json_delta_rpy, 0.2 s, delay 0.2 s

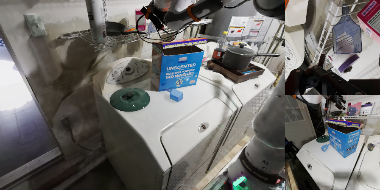R 779 -151 402, 71 -47 -53, 70 39 60, 88. Camera 6 528 555, 66 -48 -58, -59 -81 1

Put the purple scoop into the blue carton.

{"arm": {"position": {"x": 8.8, "y": -5.6, "z": -6.9}, "rotation": {"roll": 0.0, "pitch": -0.1, "yaw": 0.3}}}
